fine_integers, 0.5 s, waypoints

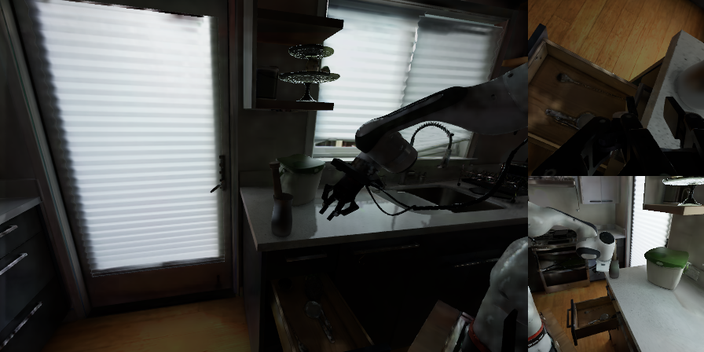R 457 33 138, 24 53 -81, 96 -2 27, 32. Camera 57 620 475, 76 -58 -29, -60 -80 3
45690,3256,13814,-19291,-20447,-8625,3196

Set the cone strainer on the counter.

40939,3218,-3796,-13720,-28012,-3803,3226
